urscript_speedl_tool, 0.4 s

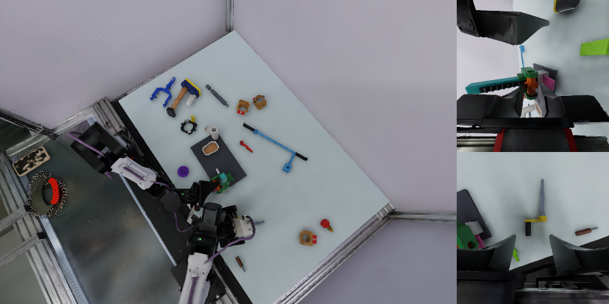R 6 893 -50, 59 79 15, 24 1 -97, 79. L -61 879 90, 94 33 2, -32 93 -19, 31. Camera 955, 0 97 26, 100 0 0

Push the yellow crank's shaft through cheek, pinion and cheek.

speedl(in_tool([-0.001, 0.000, 0.000, 0.00, 0.01, 0.00]), a=5) # right
rq_move(15) # right
speedl(in_tool([0.000, 0.000, 0.000, 0.00, 0.00, 0.00]), a=5) # left
rq_move(199) # left
